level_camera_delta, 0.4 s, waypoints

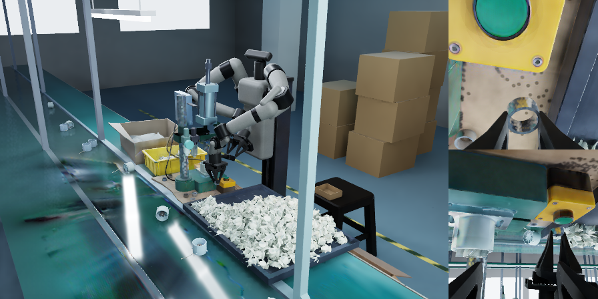R 41 681 1814, -49 70 -52, 73 1 -69, 53. L -36 748 1637, 5 100 -6, 68 -8 -73, 21. Camera 823, 0 34 94, 100 0 0

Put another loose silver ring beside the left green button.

R498500500500501501501 L514492501506464501496
